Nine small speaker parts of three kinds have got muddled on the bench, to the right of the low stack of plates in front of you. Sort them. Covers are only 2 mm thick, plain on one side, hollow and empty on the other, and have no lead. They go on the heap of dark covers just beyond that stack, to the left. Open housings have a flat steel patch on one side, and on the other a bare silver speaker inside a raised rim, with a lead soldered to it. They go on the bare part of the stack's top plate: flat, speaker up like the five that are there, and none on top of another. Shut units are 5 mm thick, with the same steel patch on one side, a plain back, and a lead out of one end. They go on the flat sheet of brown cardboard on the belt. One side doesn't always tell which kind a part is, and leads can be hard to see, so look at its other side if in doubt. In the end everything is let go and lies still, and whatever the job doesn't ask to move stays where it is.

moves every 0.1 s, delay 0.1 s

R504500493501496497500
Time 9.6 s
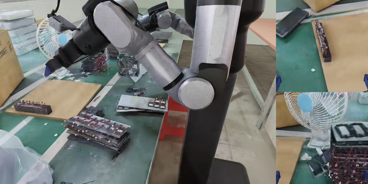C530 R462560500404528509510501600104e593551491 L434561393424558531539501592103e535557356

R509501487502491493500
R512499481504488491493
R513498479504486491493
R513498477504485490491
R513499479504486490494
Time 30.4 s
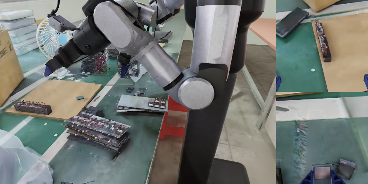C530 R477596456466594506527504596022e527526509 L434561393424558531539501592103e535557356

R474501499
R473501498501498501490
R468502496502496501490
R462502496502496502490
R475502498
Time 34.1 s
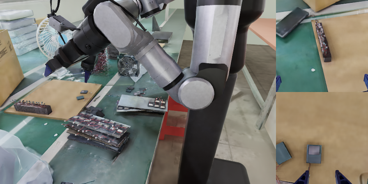C530 R440600454463593502496497600034e512516491 L434561393424558531539501592103e535557356

R523504505500490497500
R522503504501490497500
R530503505501485496500
R522504506501490497500
R523504505501490497500
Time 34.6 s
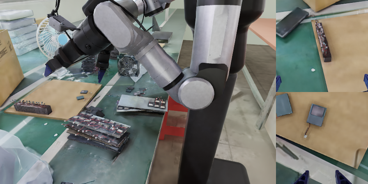C530 R453602457470595496476496597034e516516502 L434561393424558531539501592103e535557356

R530504505501485496500
R523504506501490497500
R523503505501490497500
R530503506501486495500
R522504506501491496500e510504511
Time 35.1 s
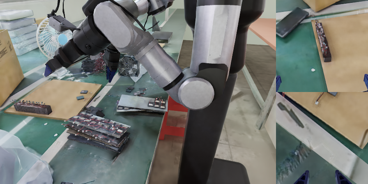C530 R466604460477597492454497589034e520516509 L434561393424558531539501592103e535557356

R522503505500490497500e511504510
R529503505500485496500
R521503505501491497500
R520503503501492497500
R522503505501489497500
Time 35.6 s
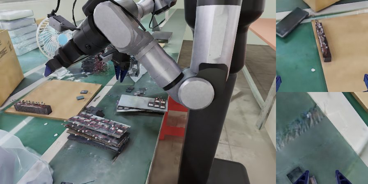C530 R476605462484598489439499579034e525516515 L434561393424558531539501592103e535557356

R524504507501489497500
R514502503500494498500
R511501501500496498500
R511501502500495498500
R512502503500494498500
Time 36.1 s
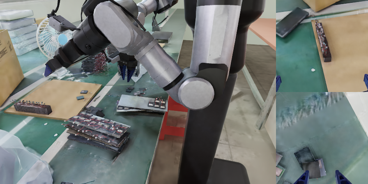C530 R485606464490599488429501570034e527515518 L434561393424558531539501592103e535557356

R510502503500496499500
R508502502500497499500
R508502502501496499500
R508501502501496499500
R508501502500496499500
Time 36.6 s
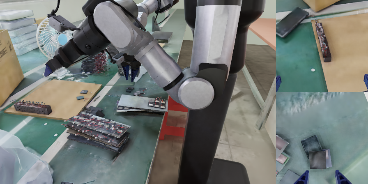C530 R489606464492599489424502565034e528514519 L434561393424558531539501592103e535557356

R505501502
R503501500
hold
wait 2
R500512498
R499523497
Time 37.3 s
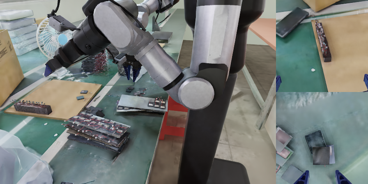C530 R490608465493599488423502563034e529515520 L434561393424558531539501592103e535557356

R500523498
R499517499
R498510500
R499505500
R499503500
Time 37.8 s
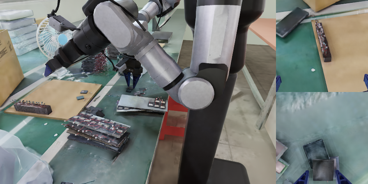C530 R490615464493599488423502563034e529519517 L434561393424558531539501592103e535557356

R499503499
R499503500
hold
R500501501500500500480
R500501501500500500480
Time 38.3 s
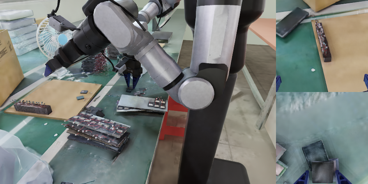C530 R489616464493599488423502563028e529519517 L434561393424558531539501592103e535557356

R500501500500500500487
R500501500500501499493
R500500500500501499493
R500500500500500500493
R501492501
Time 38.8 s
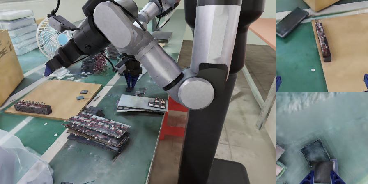C530 R489616464494599488423503564022e530518518 L434561393424558531539501592103e535557356

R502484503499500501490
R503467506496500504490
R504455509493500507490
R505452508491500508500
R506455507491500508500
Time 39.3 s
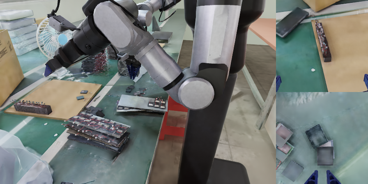C530 R492600468487597480423503564012e535511526 L434561393424558531539501592103e535557356

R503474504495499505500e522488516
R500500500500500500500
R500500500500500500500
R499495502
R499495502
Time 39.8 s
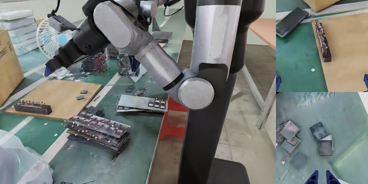C530 R493594469483596476423502564012e541507531 L434561393424558531539501592103e535557356

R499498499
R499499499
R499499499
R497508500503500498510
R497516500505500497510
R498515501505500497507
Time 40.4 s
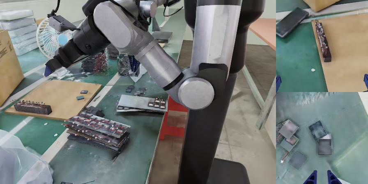C530 R493597468485597479423502564020e540508530 L434561393424558531539501592103e535557356

R499513503505500497513
R497512502504500498513
R498512502504500498508
R499510502503500498500
R499508501503500499500
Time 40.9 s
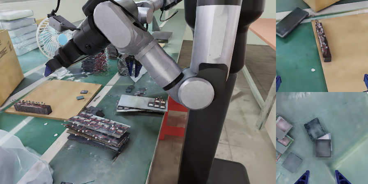C530 R492603469489598485423502564033e535512526 L434561393424558531539501592103e535557356

R499508502503500499500
R499508502503500498500
R498508503503500498500
R499504501
hold
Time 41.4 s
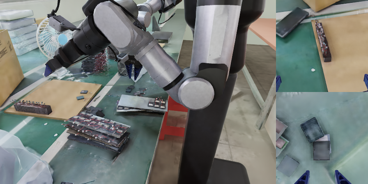C530 R492606469492599489423501564033e533515523 L434561393424558531539501592103e535557356

hold
hold
R499513500
R499526499499500498500
R501525499
R500517501
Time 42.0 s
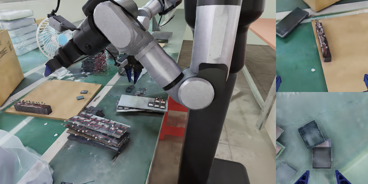C530 R491613469493599488423503564033e532517521 L434561393424558531539501592103e535557356

R499509500
R500506500
R500504500
R500503500
R500502501
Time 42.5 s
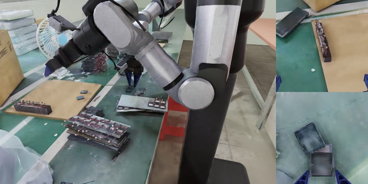C530 R491616469494599488423503564033e532519520 L434561393424558531539501592103e535557356

hold
R500502500500500500481
R500501500500500500481
R500501500500500500488
R500501500500500500493
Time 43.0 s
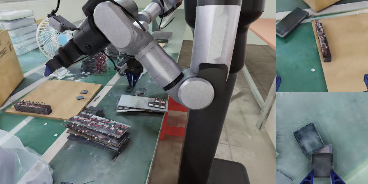C530 R491616468494599488423503564022e533519521 L434561393424558531539501592103e535557356

R500501500500500500493
R500500500500500500493
R501492502
R502483503499500501490
R503467506495500504490
R504455508493500507490
R506453509492500508490
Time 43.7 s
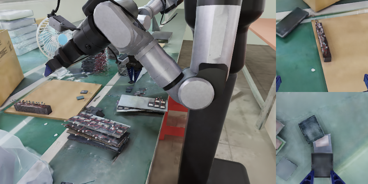C530 R492605472489598483423502564022e537513526 L434561393424558531539501592103e535557356

R508456506491500507490e536474527
R504474504494500504490e523487515
R501491500
R500498498
hold
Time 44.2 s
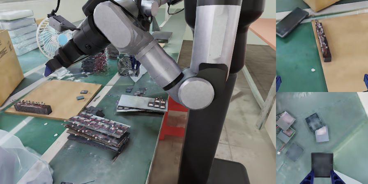C530 R495595473483595475423503564022e546507534 L434561393424558531539501592103e535557355

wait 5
R491501488499500502506 L499499493
R483502476498500503500 L497498487
R484503476 L497498485e495494473
R484504478499500502500 L497499486e495492467
R481504475498501502500 L497499484
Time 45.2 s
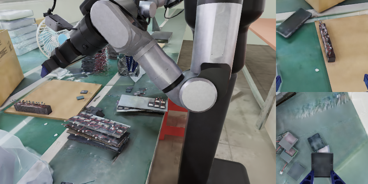C530 R488595464479594473423502564022e541511530 L433560389424557531539501592103e534555349

R479504471497500502500 L497498483
R485504482 L497499486
R485504481499500502500 L497499486e499494483
R481504475499501503500 L496498483e499492480
R480504469498500503500 L495498478
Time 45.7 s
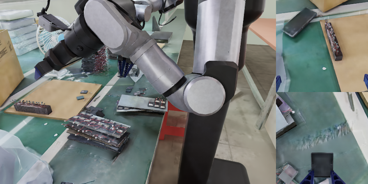C530 R478596451475592469423501564022e533516522 L431558381425557532539501592103e533552341

R486504481e491513484 L497499485
R485504481498501501500e492513484 L497498485
R481504476497501502500 L496497483
R479504470497500503500 L495497478
R484503481 L497499485
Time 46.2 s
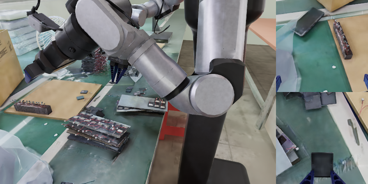C530 R469597438472589465423501564022e527522512 L429557373425557532539501592103e533550336

R485504480499501502500 L498500493
R481506476498501502500
R480506469497500502500
R486505482
R486508481499500502500
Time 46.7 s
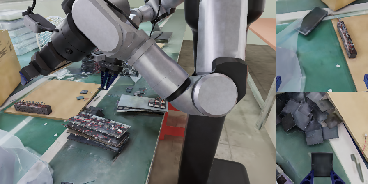C530 R461598426469587462424501565022e522525501 L429557372424558531539501592103e533550334

R482513477499500503500
R481515472498500503500
R487511484
R491517490
R491526489500500501500
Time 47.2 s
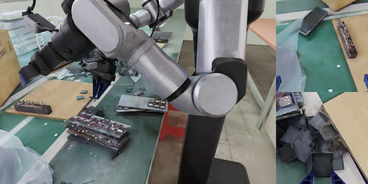C530 R454604416465584460424500565022e519528492 L429557371424558531539501592103e533550334

R496525493e503511484
R500519501
R500511502
R500507499
R501505500500500500514
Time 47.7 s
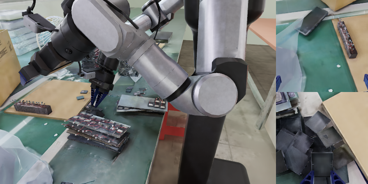C530 R452612414464584459424499565022e520531487 L429557371424558531539501592103e533550334

R501504500500500500513
R501502500500500500509
R501500500
R502491501e495492507
R503484502e495489510
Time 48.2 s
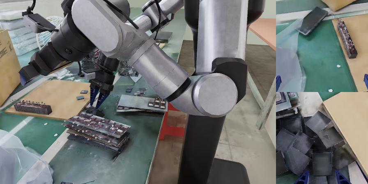C530 R453611414464584459425500566033e519531487 L429557371424558531539501592103e533550334

R501487502
R502490500
R502490501
R501489501
R501491500
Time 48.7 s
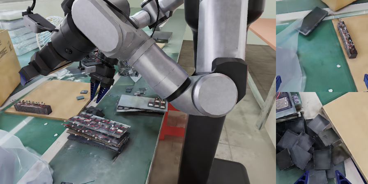C530 R453605415465584459424499565033e518528491 L429557371424558531539501592103e533550334

R500493501
R501494500
R501494501
R501493500
R500495501
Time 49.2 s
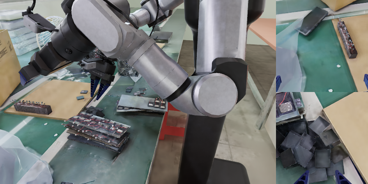C530 R454601416464584459424499565033e518526492 L429557371424558531539501592103e533550334

R500498500
hold
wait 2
R509498512503496498500
R518496524506493497500
R515496523506494498500
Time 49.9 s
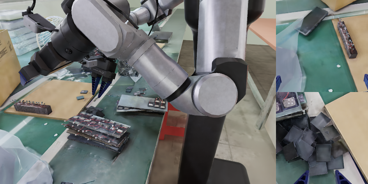C530 R457600421468586461421499561033e518524495 L429557371424558531539501592103e533550334

R519498520506493497500
R522499524507491496500
R523500530507491496500
R515500519505494498500
R516502519505494498500
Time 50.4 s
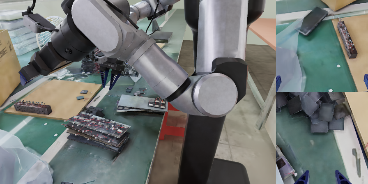C530 R466599432478592467414497551033e519520504 L429557371424558531539501592103e533550334

R521504524506492497500
R523505531508492496500
R516504519505494497500
R516505518505494497500e507502508
R520508525506492497500e509502510
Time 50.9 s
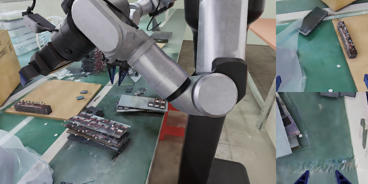C530 R475601443486596475408497539033e521517510 L429557371424558531539501592103e533550334

R522509527506492497500
R516507519505495497500
R515508515504496497500
R513508515504495498500
R513508515504496498500
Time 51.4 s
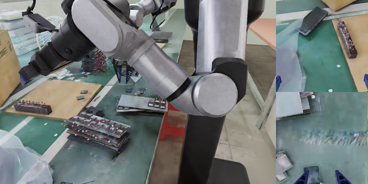C530 R482604454492598482404498529033e524517514 L429557371424558531539501592103e533550334

R511507511503497498500
R508506510502497498500
R507505508502497499500
R507504507
R507504506502498499500
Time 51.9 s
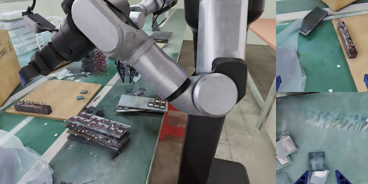C530 R486606458495599485403499525033e526516516 L429557371424558531539501592103e533550334

R506504507502498498500
R505504506
R503503505
R502503503
R502502501
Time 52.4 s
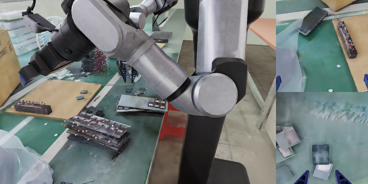C530 R488607460497599487403500523033e526516516 L429557371424558531539501592103e533550334

R501502500
R501502500
R501502501
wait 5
R500511498501499501500
R500521496
R503522495
R500516498
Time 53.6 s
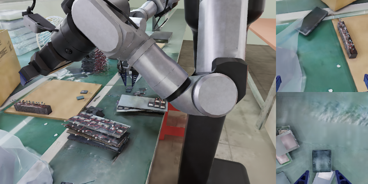C530 R488613459496599487402499522033e526519514 L429557371424558531539501592103e533550334

R500509498
R500505498
R500503499
R500503499
R500502499
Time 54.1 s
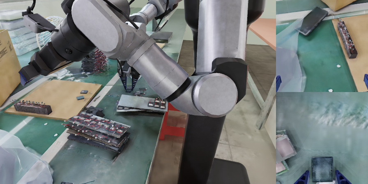C530 R488617459496599488403499522033e527521513 L429557371424558531539501592103e533550334

hold
R500501499500500501480
R500501499500500501480
R501501499500499500487
R502501499500500499493
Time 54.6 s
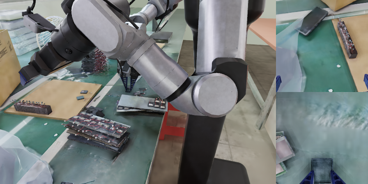C530 R487617459495599488402498522022e527521513 L429557371424558531539501592103e533550334

R502501500500500499493
R502501500500500500493
R502493501
R503484503498500500490
R502467506494500501490
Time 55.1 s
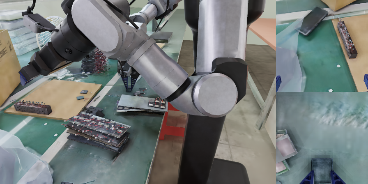C530 R489614460496599487402499522022e528518516 L429557371424558531539501592103e533550334

R500455509491500503490
R500452509489500504490
R501454509489499504490
R500473505493500502490e518490516
R499491500e507501504
